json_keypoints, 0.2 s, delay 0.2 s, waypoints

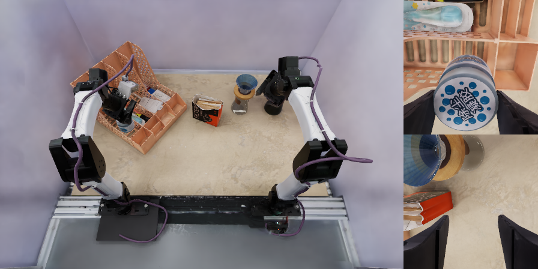R 402 -263 233, 61 2 -79, -45 -81 -37, 54. L 331 323 175, 36 -25 -90, -54 -84 2, 62. Camera -187 4 955, 49 -1 -87, 0 -100 1
{"right": {"points": [329.0, -265.3, 327.9, 418.8, -232.7, 246.3, 385.2, -293.0, 219.1]}, "left": {"points": [287.8, 352.7, 283.1, 308.6, 288.3, 175.9, 353.0, 357.2, 174.4]}}

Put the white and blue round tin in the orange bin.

{"right": {"points": [329.7, -265.5, 327.4, 419.2, -232.3, 245.7, 385.7, -292.8, 218.3]}, "left": {"points": [292.3, 359.4, 282.3, 323.4, 300.9, 177.8, 357.3, 351.2, 177.3]}}
